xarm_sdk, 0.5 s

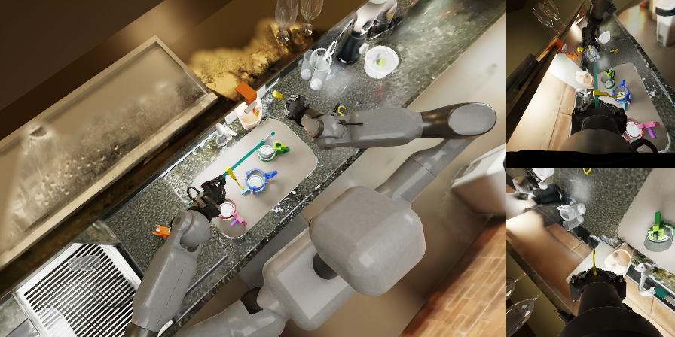R 516 -313 303, 81 -19 -56, -26 74 -62, 12. L 408 53 288, 43 -62 -65, -87 -7 -50, 12. Camera 132 133 1272, 23 -18 -96, -62 -79 0
right.set_servo_cartesian([516.5, -313.1, 302.6, -131.9, 33.0, -129.4])
right.set_gripper_position(110)
left.set_servo_cartesian([407.9, 52.5, 287.9, -142.8, -34.7, -108.9])
left.set_gripper_position(113)

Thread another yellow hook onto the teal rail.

right.set_servo_cartesian([484.9, -336.0, 344.8, -126.2, 33.3, -135.0])
right.set_gripper_position(0)
left.set_servo_cartesian([408.0, 52.7, 288.0, -142.9, -34.8, -108.9])
left.set_gripper_position(0)
